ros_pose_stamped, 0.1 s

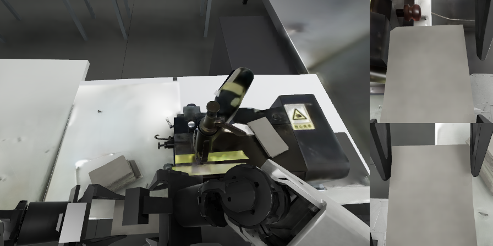R 330 49 212, -7 70 -71, 100 6 -4, 82. L 323 111 207, 5 -80 -59, -100 -4 -4, 62. Camera 320 -10 587, 48 -1 -88, -1 -100 1
right_pose: {position: {x: 0.3297, y: 0.0494, z: 0.2122}, orientation: {x: -0.640, y: -0.666, z: -0.250, w: 0.291}}
right_gripper: {position: 0.0819}
left_pose: {position: {x: 0.3233, y: 0.1107, z: 0.2068}, orientation: {x: 0.637, y: -0.624, z: 0.337, w: 0.302}}
left_gripper: {position: 0.0618}

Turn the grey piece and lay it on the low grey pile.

right_pose: {position: {x: 0.3282, y: 0.0504, z: 0.2108}, orientation: {x: -0.639, y: -0.666, z: -0.250, w: 0.293}}
right_gripper: {position: 0.0807}
left_pose: {position: {x: 0.3247, y: 0.1111, z: 0.2090}, orientation: {x: 0.638, y: -0.623, z: 0.338, w: 0.300}}
left_gripper: {position: 0.0579}
